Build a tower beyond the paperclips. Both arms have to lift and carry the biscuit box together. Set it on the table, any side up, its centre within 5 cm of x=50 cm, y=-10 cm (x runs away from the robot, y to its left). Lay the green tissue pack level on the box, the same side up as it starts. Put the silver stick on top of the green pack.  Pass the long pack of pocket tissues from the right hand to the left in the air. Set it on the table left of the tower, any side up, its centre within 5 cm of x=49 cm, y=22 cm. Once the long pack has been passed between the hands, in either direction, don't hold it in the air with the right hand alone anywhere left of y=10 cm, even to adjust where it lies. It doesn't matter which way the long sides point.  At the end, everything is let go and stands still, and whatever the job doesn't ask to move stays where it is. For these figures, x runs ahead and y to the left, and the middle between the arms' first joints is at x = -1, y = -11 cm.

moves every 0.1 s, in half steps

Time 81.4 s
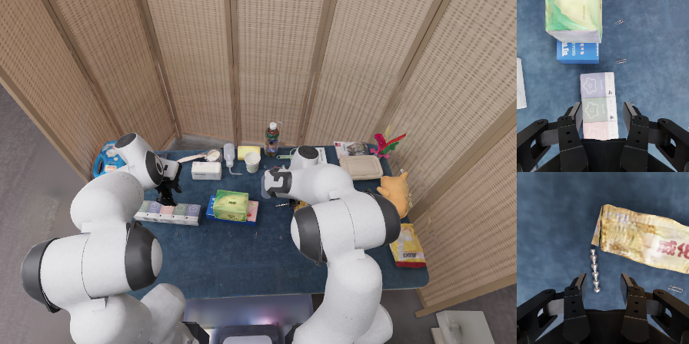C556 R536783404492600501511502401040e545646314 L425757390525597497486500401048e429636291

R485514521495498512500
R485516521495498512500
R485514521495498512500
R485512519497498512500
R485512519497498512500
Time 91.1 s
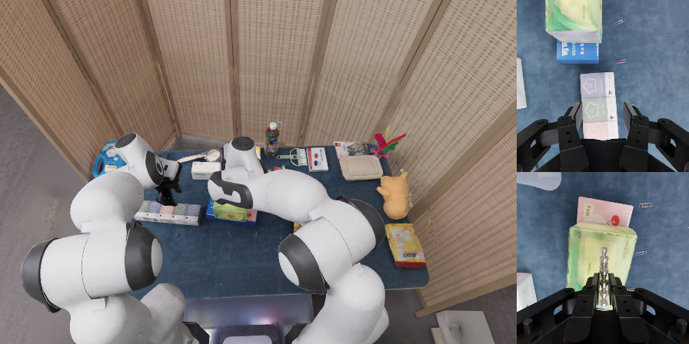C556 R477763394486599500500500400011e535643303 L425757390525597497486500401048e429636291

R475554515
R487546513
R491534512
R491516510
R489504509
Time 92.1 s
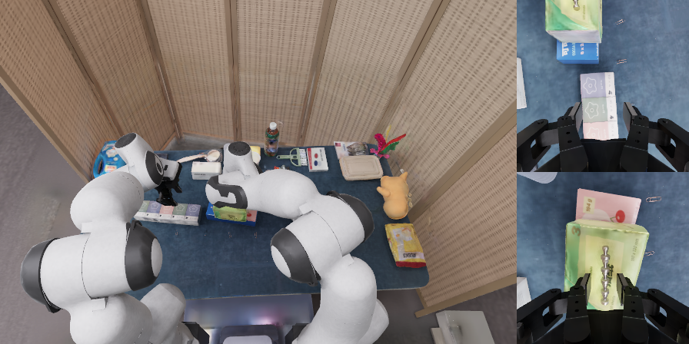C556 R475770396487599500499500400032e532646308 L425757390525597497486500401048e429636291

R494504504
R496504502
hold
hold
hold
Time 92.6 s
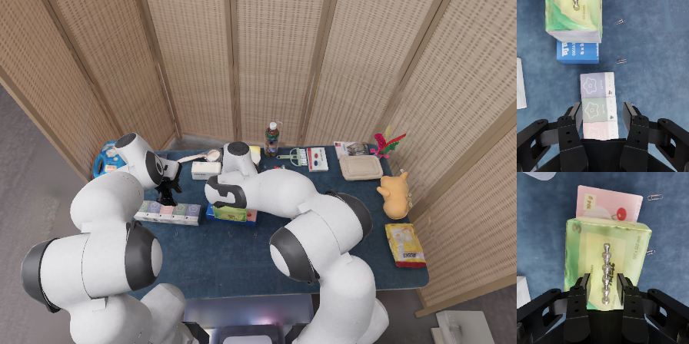C556 R475770396487599500500500400032e532646309 L425757390525597497486500401048e429636291

hold
hold
hold
R500496498
R500494498
R500474498500500502540
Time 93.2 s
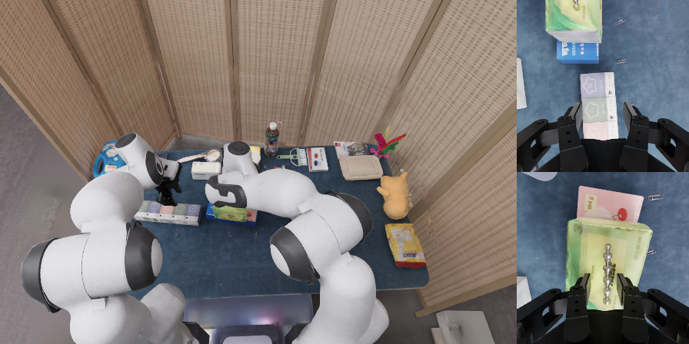C556 R475770396487599500499500400032e532646309 L425757390525597497486500401048e429636291

R500452498500500502540
R511424485500500502540
R524400469498500500540
R545388444498500500528
R564384425498500500516
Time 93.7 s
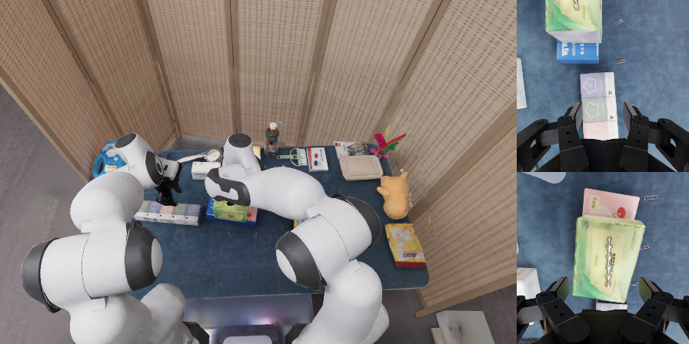C556 R475759396485599501499500400084e536643303 L425757390525597497486500401048e429636291

R575396416
R579412410
R564440423
R549464440
R534484458
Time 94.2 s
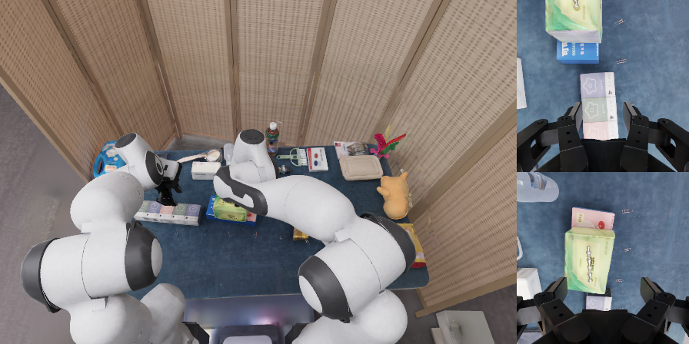C556 R483745387484599501498501400085e544637290 L425757390525597497486500401048e429636291

R528496469498496496500
R523500475498496496500
R521498479498496496500
R521496479
R521496481
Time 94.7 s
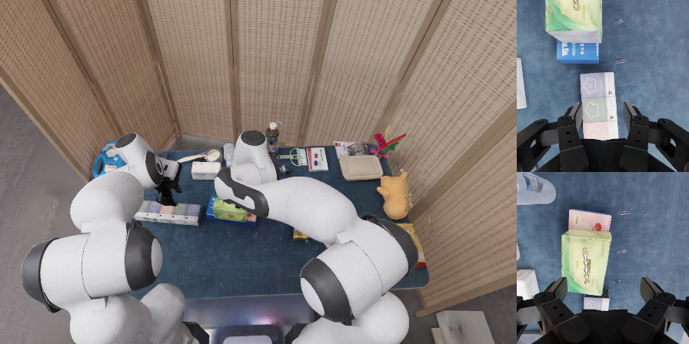C556 R484746386484599500498500400085e545636289 L425757390525597497486500401048e429636291

R519496481
R515494485
R509492488
R502494492
R498498496
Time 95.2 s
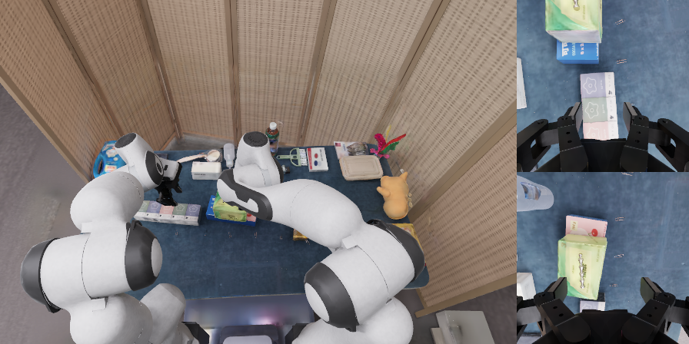C556 R487745384486599500500500400085e546636287 L425757390525597497486500401048e429636291

hold
R498504504
R498504506
R498504506
R498504506
R498504506
R498504506
R498504506
R498504506
R498504506
R498504506
R498502506
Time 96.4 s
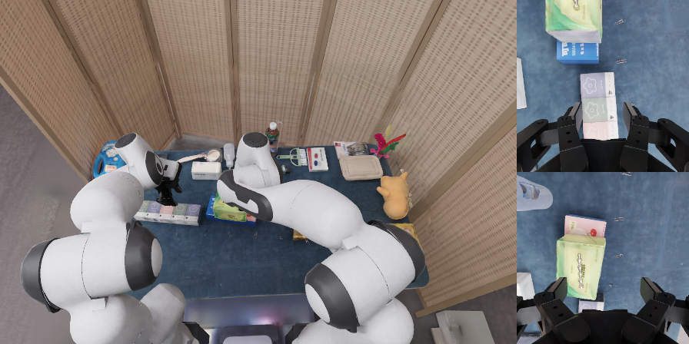C556 R487745383486599499500499400085e546636286 L425757390525597497486500401048e429636291

R498500506
R496498506
R496498506
R498498504
hold
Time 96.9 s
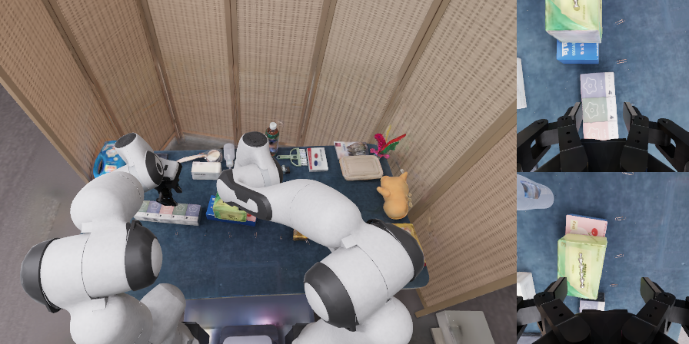C556 R486745384486599500500500400085e546636287 L425757390525597497486500401048e429636291

hold
hold
hold
hold
hold
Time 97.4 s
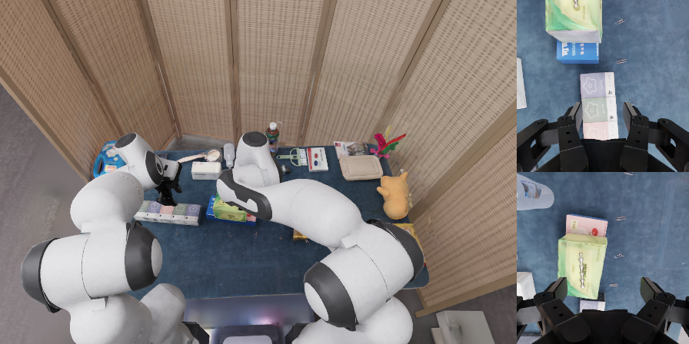C556 R486745384486599500500500400085e546636287 L425757390525597497486500401048e429636291

done
